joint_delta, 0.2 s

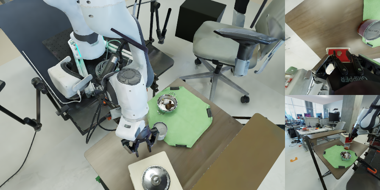R joints -8 35 -6 -130 -7 184 15, 582 -142 86, 31 -11 -95, 33 95 -1, 48. Camera 760 -299 810, -43 37 -82, 65 76 0

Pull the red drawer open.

R493549505544503515502501
